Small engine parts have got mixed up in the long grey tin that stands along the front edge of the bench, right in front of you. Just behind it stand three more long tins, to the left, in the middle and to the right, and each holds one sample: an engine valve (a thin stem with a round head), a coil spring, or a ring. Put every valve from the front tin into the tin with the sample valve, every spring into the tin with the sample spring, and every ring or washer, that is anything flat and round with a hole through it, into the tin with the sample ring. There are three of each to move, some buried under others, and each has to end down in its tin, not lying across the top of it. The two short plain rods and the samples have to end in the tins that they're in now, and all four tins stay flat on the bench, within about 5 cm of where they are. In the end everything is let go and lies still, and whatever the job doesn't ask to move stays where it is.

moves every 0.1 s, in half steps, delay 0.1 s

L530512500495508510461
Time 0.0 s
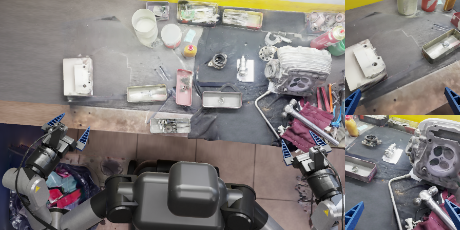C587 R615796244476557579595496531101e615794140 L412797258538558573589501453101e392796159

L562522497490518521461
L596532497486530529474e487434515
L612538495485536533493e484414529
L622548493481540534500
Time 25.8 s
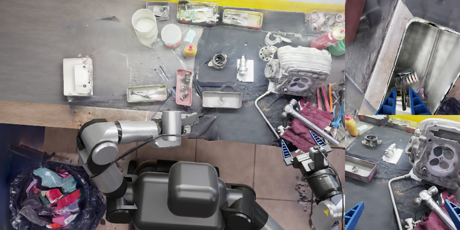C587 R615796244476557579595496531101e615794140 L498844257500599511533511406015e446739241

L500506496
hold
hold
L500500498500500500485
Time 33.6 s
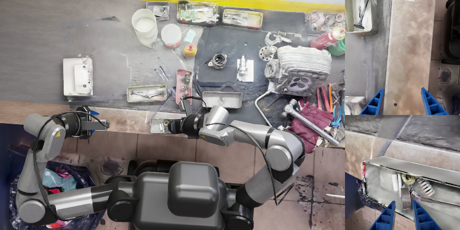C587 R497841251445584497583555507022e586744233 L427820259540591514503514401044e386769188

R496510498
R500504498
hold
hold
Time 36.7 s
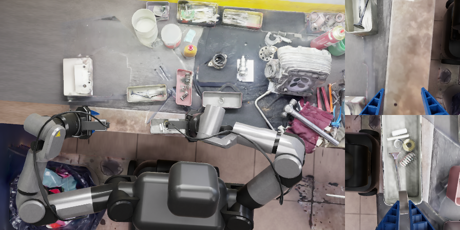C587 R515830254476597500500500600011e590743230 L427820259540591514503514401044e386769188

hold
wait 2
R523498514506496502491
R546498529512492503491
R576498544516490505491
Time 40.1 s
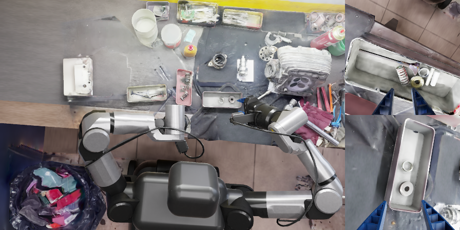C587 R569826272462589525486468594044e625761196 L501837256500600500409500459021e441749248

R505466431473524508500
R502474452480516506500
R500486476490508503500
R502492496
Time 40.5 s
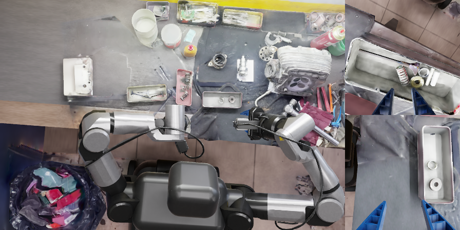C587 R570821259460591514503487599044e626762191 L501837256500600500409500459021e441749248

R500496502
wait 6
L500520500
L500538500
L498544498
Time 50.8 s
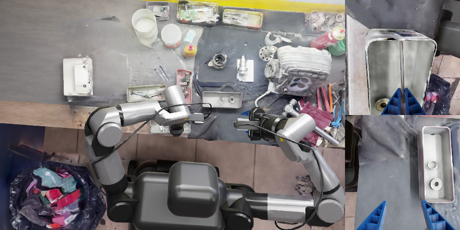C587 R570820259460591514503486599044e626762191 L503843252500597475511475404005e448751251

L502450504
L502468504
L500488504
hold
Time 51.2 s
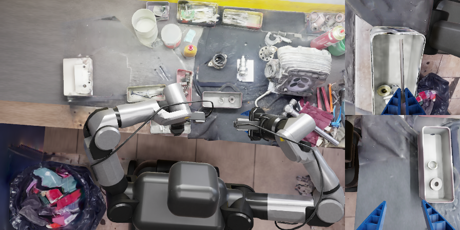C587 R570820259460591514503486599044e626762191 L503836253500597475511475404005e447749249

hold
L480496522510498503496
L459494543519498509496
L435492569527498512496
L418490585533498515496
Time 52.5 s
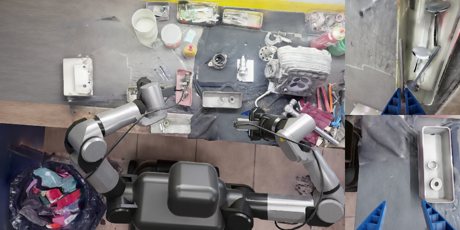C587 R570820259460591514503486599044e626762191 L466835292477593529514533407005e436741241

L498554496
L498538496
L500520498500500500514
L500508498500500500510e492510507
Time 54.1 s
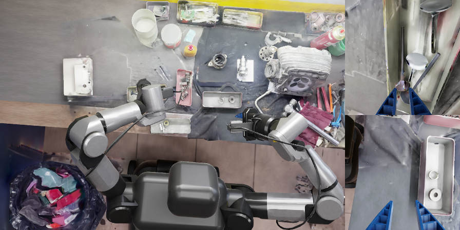C587 R560822259463592514486480597027e623759198 L466838290476593528514532406014e432743240

R385524491515442481500 L476438470497506484531
R385526493515440483500 L448458454494512470531
R385526493513440483500 L423472440491512465518
R385526491513442483500 L417476434491512463500
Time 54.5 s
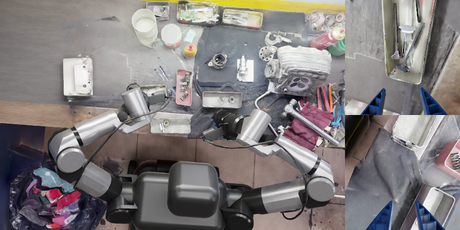C587 R540826259468594510450474583027e614752212 L458828283490596526512527404043e417744229

R385524493511442485500 L408476429491512461500
R389524493509442485500 L410476429493512458500
R407522495509446487500 L415476434493512460500
R425520494507448487500 L419476440495510462500
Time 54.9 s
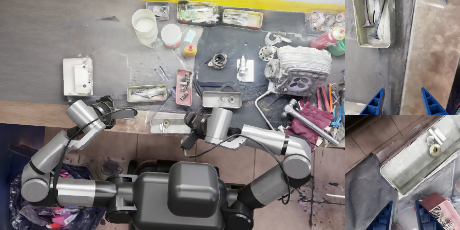C587 R517831258475597506419476553027e595747230 L440824268519596518506517402044e391761205

R425522496505462492500 L436480453498506468500
R413526497504474494500 L451484464498506476500
R427522496502478494500 L473492482499502488500
R445518494502480496500e444520528 L488500495
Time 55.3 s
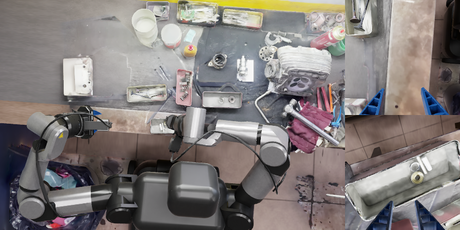C587 R502835257480598505407479529027e578747238 L428820259539591514503515401044e385774191

R474510496500490498500e475516516
R490506495 Le502490496
Le502490496
hold
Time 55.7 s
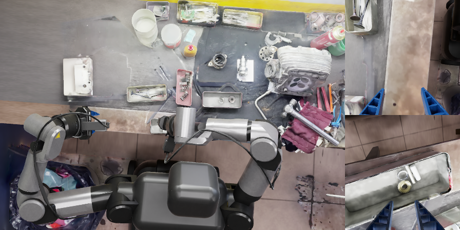C587 R497836257481598504405480523027e572749241 L427820259540591515504514401044e386773189

hold
hold
hold
hold
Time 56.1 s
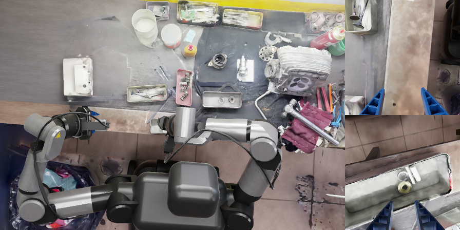C587 R497837257481598504405480523027e572749241 L427820259540591515504514401044e386772189

hold
hold
R496522500
R490542501500502500500
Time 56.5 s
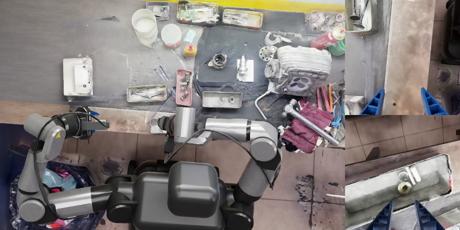C587 R496837257481598504405480523027e572750242 L427820259540591515504514401044e386772189

R492550499498504500500
R492546499
R496536498
R498526494498500504500
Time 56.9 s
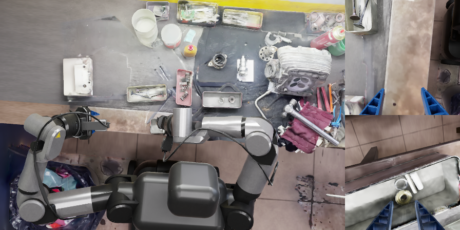C587 R494846257480598504405480525027e570754245 L427820259540591515504514401044e386772189

R498512496
hold
hold
hold
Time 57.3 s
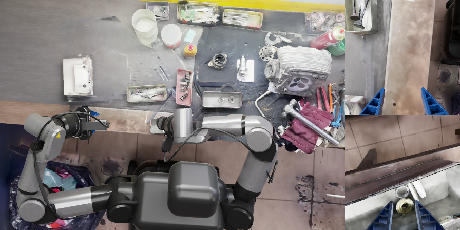C587 R494848257479598504406478525027e571758246 L427820259540591515504514401044e386772189

R502502502500502500492
R502502500500502500492
hold
hold
hold
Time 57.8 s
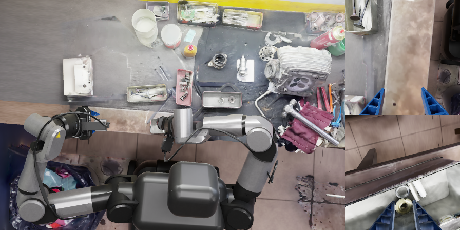C587 R494848257478598504406478526022e572758246 L427820259540591515504514401044e386772189

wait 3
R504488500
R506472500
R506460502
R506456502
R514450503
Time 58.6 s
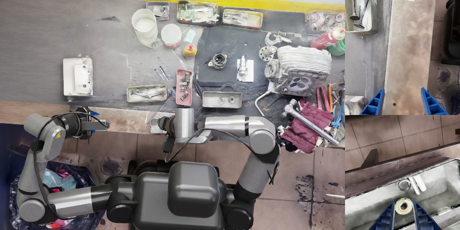C587 R496843256479598503406479526022e574756245 L427820259540591515504514401044e386772189

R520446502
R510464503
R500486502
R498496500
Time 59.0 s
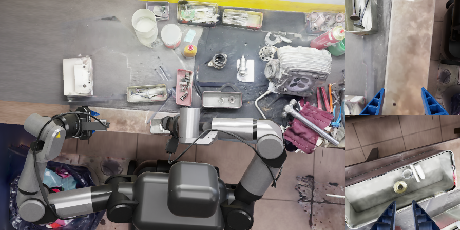C587 R499836256479598504406479526020e577753243 L427820259540591515504514401044e386772189

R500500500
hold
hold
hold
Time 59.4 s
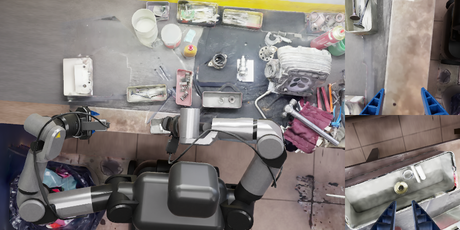C587 R499836256479598504406479526020e577754243 L427820259540591515504514401044e386772189

hold
R498518500500478494508
R496538500499456490508
R492550499499472492500
R492552499498494498500
R494540496
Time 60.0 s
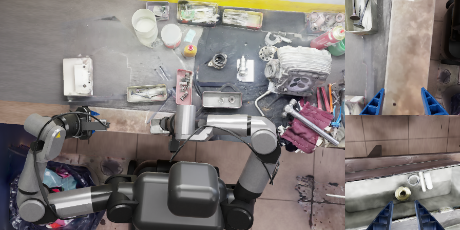C587 R498843257483598501402483507027e574757245 L427820259540591515504514401044e386772189

R498530496
R496516496
R498506496
R510502497500500494500
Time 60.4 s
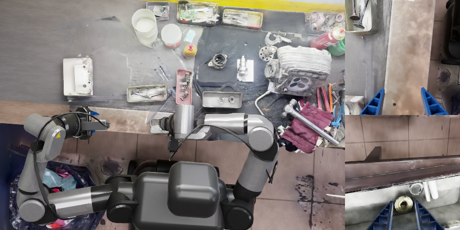C587 R498848256483598500402483507027e573760247 L427820259540591515504514401044e386772189

R524502496501500490500
R528502496501500488500
R528500498501500488500
R516500501499500492500
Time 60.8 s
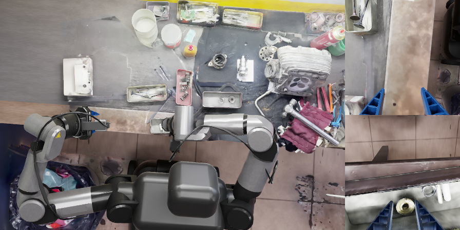C587 R502849256489599500401489507027e572759247 L427820259540591515504514401044e386772189

R504498500
hold
hold
hold
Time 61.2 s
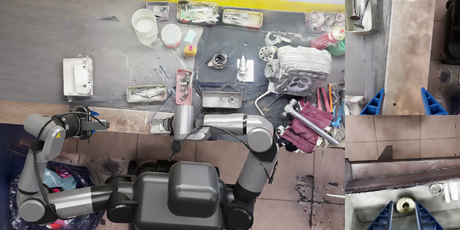C587 R504849256491600500401491508027e572758246 L427820259540591515504514401044e386772189

R500500498500500500473
R500500500500500500473
R500500500500500500480
R500500500500500500480
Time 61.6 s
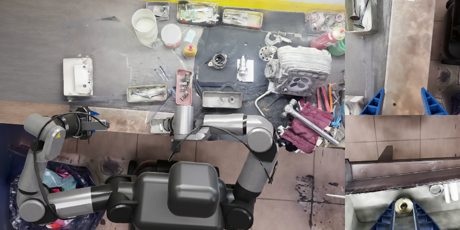C587 R504849256491600500401491508021e572758246 L427820259540591515504514401044e386772189

R500500500500500500480
R500486500
R502474500
R502462504
R502460504
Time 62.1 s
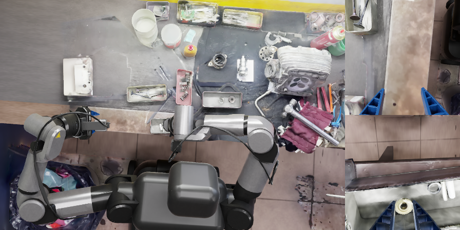C587 R504845255492600499401492507021e572757246 L427820259540591515504514401044e386772189

R500454504
R500450504
R500468504
R498488504e501486492
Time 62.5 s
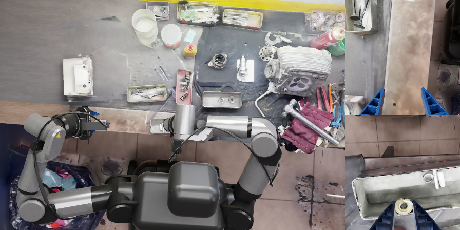C587 R504837255492600499401492507021e573753244 L427820259540591515504514401044e386772189

Re502490494
hold
hold
hold
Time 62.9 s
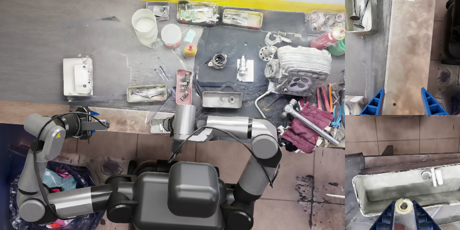C587 R504836256492600500401492507021e575752243 L427820259540591515504514401044e386772189

R523498516500498500490
R547496533502498498490
R576496554502500496490
R593494565500496494490
R606494574500498494490e553500480 Le504484494
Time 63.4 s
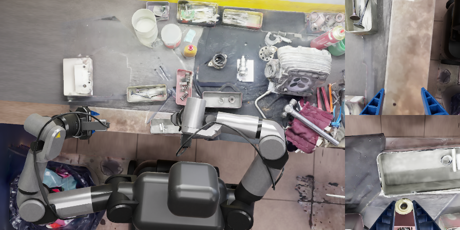C587 R518835265494600500400494503021e582753241 L427820259540591515504514401044e386772189

R606494574500500494490e542496479 Le506480494
R604492574500500494490
R600492571500498494490
R574522552
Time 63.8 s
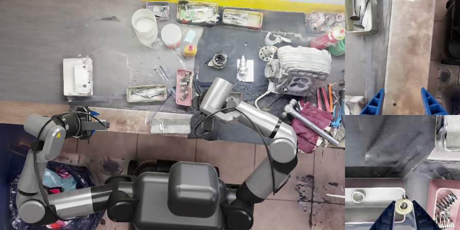C587 R539833280499600500400499499021e589754239 L427820259540591515504514401044e386770188

R549548534e508510501
R523562512e498508504
R512562503 Le506482496
R500550496 Le506480494
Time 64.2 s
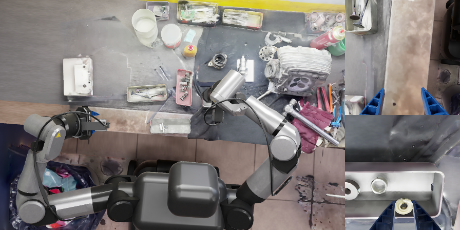C587 R545842285499600500400499501021e591756239 L427820259540591515504514401044e386769188

R502540494
R500520496500498498514
R500510496500498498510
R498504498500500500508
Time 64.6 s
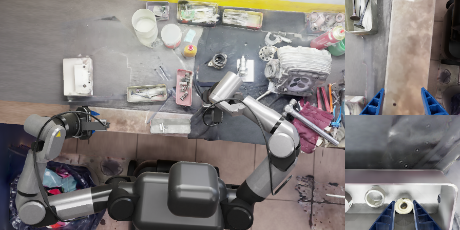C587 R545848285499600500400499500026e591758240 L427820259540591515504514401044e387768187

hold
hold
hold
hold
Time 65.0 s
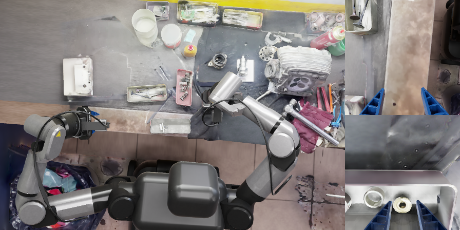C587 R545848285499600500400499500031e591758240 L427820259540591515504514401044e387767187

hold
hold
hold
R500476500 L530506498492486503479
R500450500 L560514495485472507479
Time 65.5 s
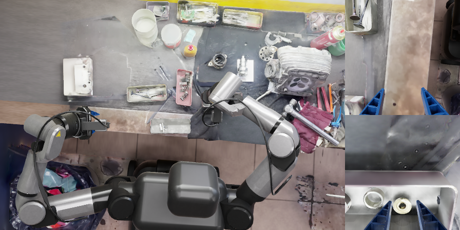C587 R545848284500600500400500500031e591758240 L428820259539591515507513401040e387767188

R502420502 L592522493479460512488
R508408499 L610528492475450514500
R521430492505524508515 L622530491475446516500
R533458483505548514515e544466448 L626530490475442516500
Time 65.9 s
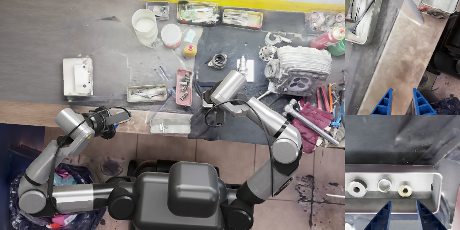C587 R546835283499600500400499504034e593753236 L447824258528595511539499408024e390762201

R548474470503558516508e559474435 L632532492477438518500e572462651
R556476468503560516500 L638532491479436520500e601460659
R558478465500560520500 L626530490482434521500e617460643
R557478463498562520500 L610526492484434523500e629458618
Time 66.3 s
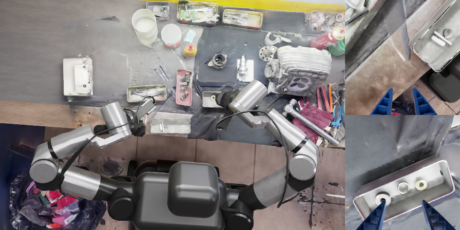C587 R556829277488599504411488544045e605750223 L469830256514599505574492433024e403756225

R558478465496562520500 L600528494489450519500e629462588
R555478464496560522500 L596528497497472512500
R557480463494560523500 L572524498499480508500
R555480464492560523500 L556522498498484506500
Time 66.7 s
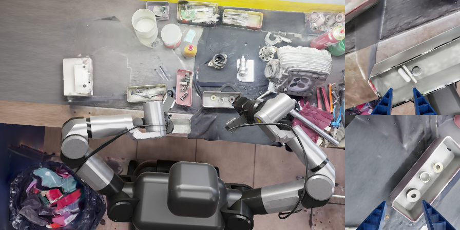C587 R567826270476597508442479579045e618754208 L490836254503600500592498461024e426749243

R556480466490560523500 L528512502498490504500e550470498
R555478464488558525500 L506502504
R552480466486554525500 L496498506
R550480470486552523500
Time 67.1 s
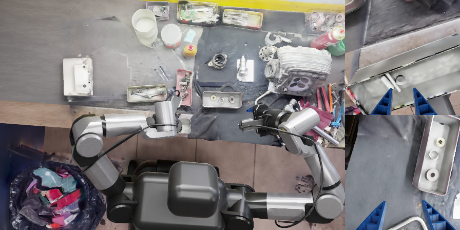C587 R579822262465593512484482597045e625761193 L495838254500600499594500466024e436745244

R529488484493530513500 Le509480485
R510494497500508504500 Le509480485
R500496502
R500496502
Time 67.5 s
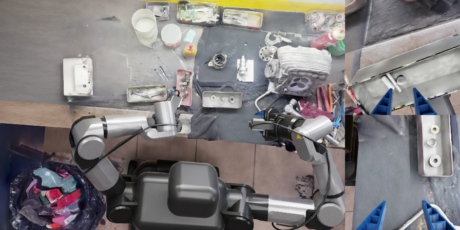C587 R584821259461591514503486599045e628765187 L495838254500600500594500466024e436744243

R500496502
hold
hold
hold
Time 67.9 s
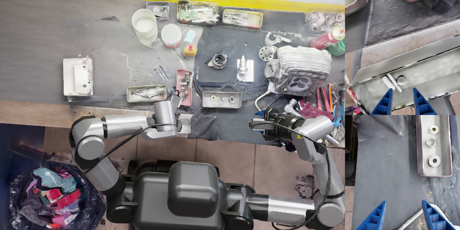C587 R584820259461591514503486599045e628765187 L495838254500600500594500466024e436743243

hold
hold
L502520500
L502540500
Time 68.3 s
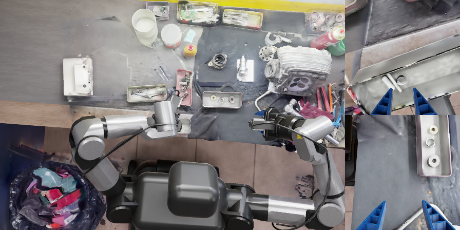C587 R584820259460591514503486599045e628765187 L495838255500600500594500466024e437743243

L498546496
L498542496e528488498
L498532498e529480492
L494522500
